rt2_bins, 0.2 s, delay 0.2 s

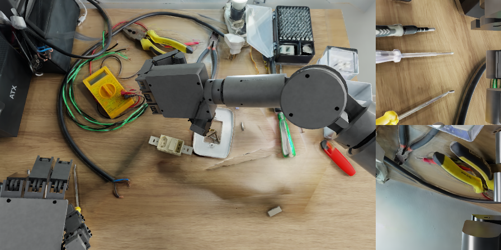R 579 -47 114, 75 -22 -63, -35 -93 -10, 35, tips -59 -68 135, -67 -110 133, -43 -129 132, -5 -90 65. L 330 179 108, 21 13 -97, 90 36 24, 28, tips -57 89 122, -59 121 118, -36 146 125, -11 105 32. Camera 294 -68 619, 33 2 -94, 1 -100 -2

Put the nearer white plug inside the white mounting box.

0 107 131 127 138 159 125 177 128 128 128 128 128 128 128 128 128 128 128 128 128 128 128 128 128 128 198 128 128 128 128 128 128 128 128 128 128 128 128
